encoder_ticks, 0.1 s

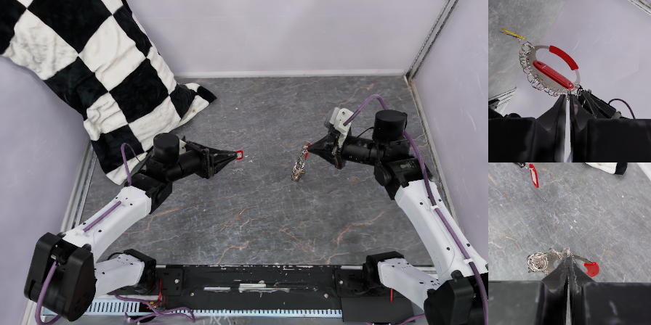R joints 10 61 51 -18 -50 -30, 276 -133 252, 41 86 -29, 91 -39 13, 1. L joints -23 67 36 6 25 -102, 283 71 210, 58 -72 -38, 53 -1 84, 2. Camera -164 9 963, 49 3 -87, 1 -100 -3
2161,2743,2629,1847,1474,1709,1,1786,2808,2458,2112,2336,883,2

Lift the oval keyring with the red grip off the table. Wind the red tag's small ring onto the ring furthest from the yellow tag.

2161,2744,2630,1848,1475,1710,0,1788,2810,2456,2124,2336,880,0
